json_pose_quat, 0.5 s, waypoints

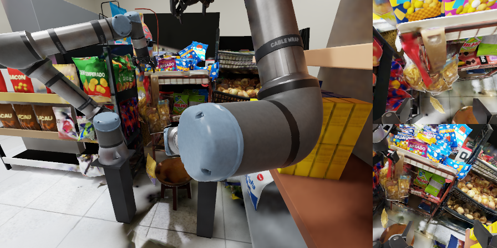R 51 -156 1084, 80 7 -59, 32 -89 32, 87. L 371 177 868, 47 2 -88, -1 -100 -3, 88. Camera -631 -252 940, 91 16 -38, 17 -98 0
{"right": {"position": [0.051, -0.156, 1.084], "rotation": [0.072, 0.864, 0.221, 0.447], "gripper": 0.087}, "left": {"position": [0.371, 0.177, 0.868], "rotation": [0.014, -0.970, 0.008, -0.242], "gripper": 0.088}}

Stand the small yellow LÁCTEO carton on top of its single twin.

{"right": {"position": [0.050, -0.157, 1.084], "rotation": [0.072, 0.863, 0.222, 0.448]}, "left": {"position": [0.396, -0.014, 0.867], "rotation": [-0.147, -0.947, -0.229, -0.173]}}
